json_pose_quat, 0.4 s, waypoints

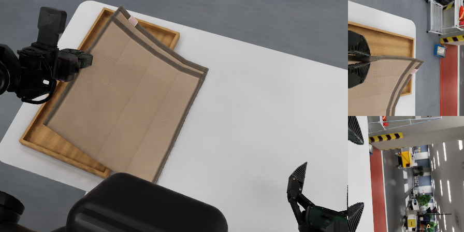R 427 -264 199, 100 7 -4, 7 -99 -10, 94. L 512 364 184, 71 -1 -71, 0 -100 1, 9. Camera -5 -60 1087, 43 15 -89, 34 -94 0
{"right": {"position": [0.427, -0.264, 0.199], "rotation": [0.059, -0.723, 0.010, -0.689], "gripper": 0.094}, "left": {"position": [0.512, 0.364, 0.184], "rotation": [0.004, 0.924, 0.003, 0.382], "gripper": 0.009}}

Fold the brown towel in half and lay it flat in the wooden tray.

{"left": {"position": [0.524, 0.429, 0.195], "rotation": [-0.001, 0.922, 0.007, 0.387], "gripper": 0.000}}
